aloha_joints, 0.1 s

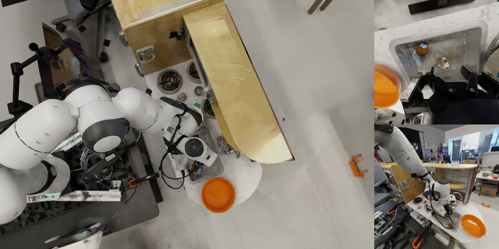R joints 19 73 -20 -94 67 161 -45, 591 -64 86, 10 1 -99, 12 99 2, 76. Camera 511 -135 1370, 5 16 -99, 96 -30 0
[0.325, 1.267, -0.348, -1.647, 1.175, 2.802, -0.781, 0.87]

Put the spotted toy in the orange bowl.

[0.291, 1.343, -0.317, -1.563, 1.162, 2.837, -0.894, 0.86]
